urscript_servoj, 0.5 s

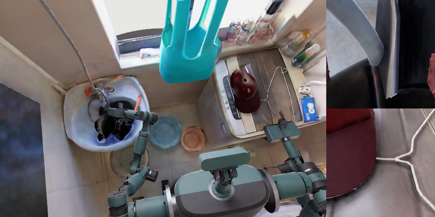R joints 89 -86 68 144 -29 -48 -157, 318 -416 947, 94 2 -35, 0 -100 -4, 86. L joints -132 -107 112 -86 59 96 -4, 522 439 784, 36 65 -67, -3 -71 -71, 47. Camera 158 193 2127, 24 -4 -97, -17 -99 0
servoj([1.5553, -1.4976, 1.1875, 2.5065, -0.5071, -0.8354, -2.7378]) # right
rq_move(0) # right
servoj([-2.2956, -1.8723, 1.9607, -1.4955, 1.0322, 1.6692, -0.0692]) # left
rq_move(116) # left

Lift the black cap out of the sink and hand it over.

servoj([-2.3319, -1.9053, 1.9239, -1.4028, 1.0509, 1.6685, -0.0604]) # left
rq_move(118) # left
